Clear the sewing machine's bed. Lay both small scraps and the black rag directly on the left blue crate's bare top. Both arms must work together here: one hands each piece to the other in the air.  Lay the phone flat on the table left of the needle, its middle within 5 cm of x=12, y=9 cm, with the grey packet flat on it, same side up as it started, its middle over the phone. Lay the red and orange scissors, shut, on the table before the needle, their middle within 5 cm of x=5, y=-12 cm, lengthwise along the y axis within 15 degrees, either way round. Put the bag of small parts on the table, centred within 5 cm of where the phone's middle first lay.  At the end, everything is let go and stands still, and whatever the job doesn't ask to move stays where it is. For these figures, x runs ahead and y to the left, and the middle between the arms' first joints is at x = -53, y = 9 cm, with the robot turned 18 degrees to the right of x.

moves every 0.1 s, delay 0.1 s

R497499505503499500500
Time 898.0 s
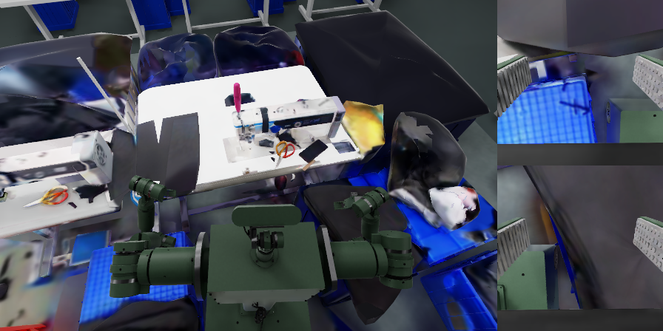C557 R610792380497596529600502501087e619779332 L392788395499595532600500504086e390774339

R493498509506499501500
R488496516510497502500
R484494523514496502500e524503475
R478492530519495502500e532505459
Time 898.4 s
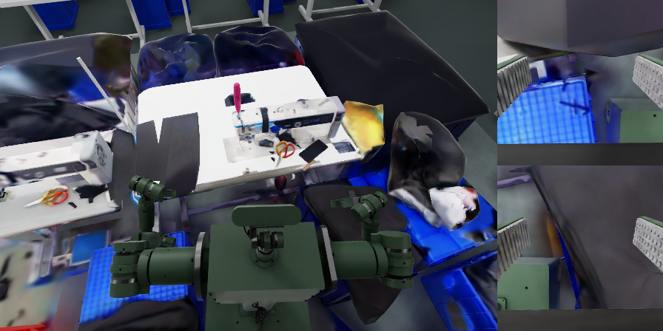C557 R605790386494591541600505505087e621780326 L392788395499595532600500504086e390774339

R473491536523493502500
R470491539525493503500
R471492537525493503500e524496428
R469493538525493503500e525489435
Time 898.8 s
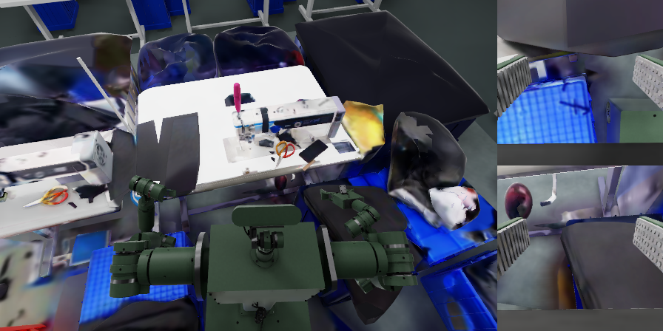C557 R592784404483568571598506517087e630782303 L392788395499595532600500504086e390774339

R469494539524493502500
R467497538520494502500
R462497539517495502500e494502504
R460499538510496500500e491507529
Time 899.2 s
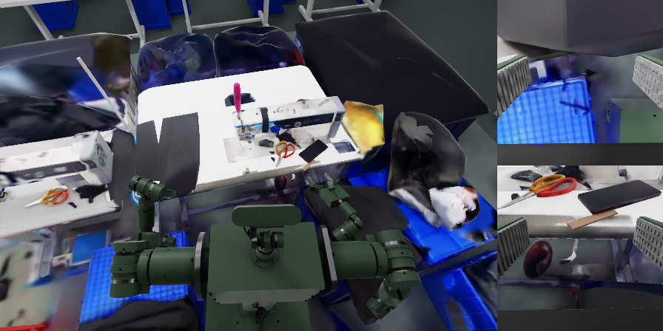C557 R577780422472538588596503529087e633780288 L392788395499595532600500504086e390774339

R456500538506496499500
R453500536500498499500
R452504534495500498500
R455501531495500499500e471499557
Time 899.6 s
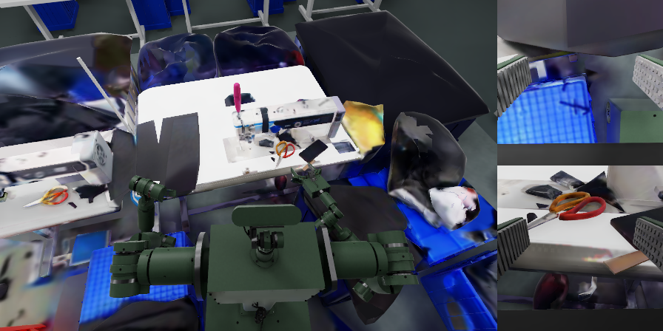C557 R557782438470535589595500532087e623784304 L392788395499595532600500504086e390774339

R461501526495499499500e478494550
R475500517497499498500
R485499510498500499500
R492500505
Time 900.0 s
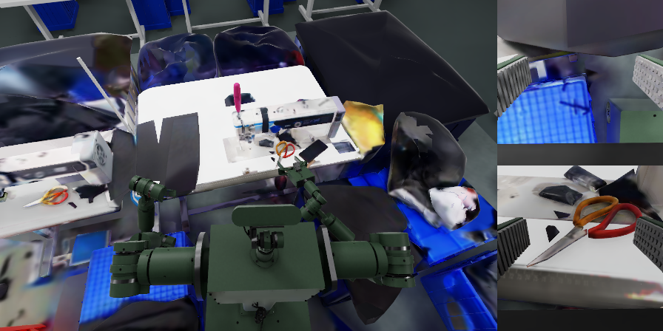C557 R543782447470542586595500533087e613783321 L392788395499595532600500504086e390774339

R498499501
hold
hold
R495502501501500501489
R491503501501500501488
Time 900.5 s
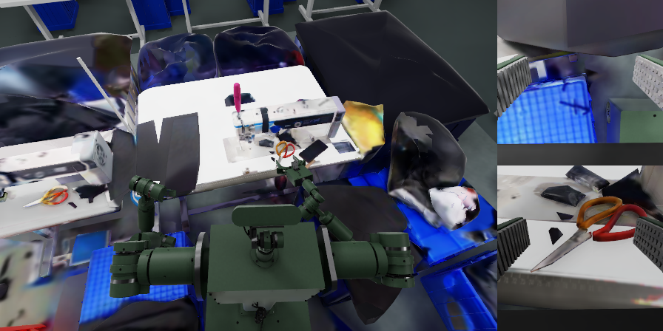C557 R542782448470542586595500533086e611782323 L392788395499595532600500504086e390774339

R483506502502500500467
R477507504503500501477
R482507502502500501478
R488504501502500500494
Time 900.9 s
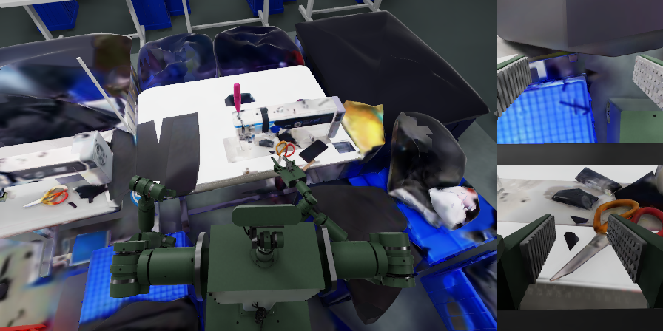C557 R534784449470538587595500533047e607783322 L392788395499595532600500504086e390774339

R494502500
hold
hold
hold
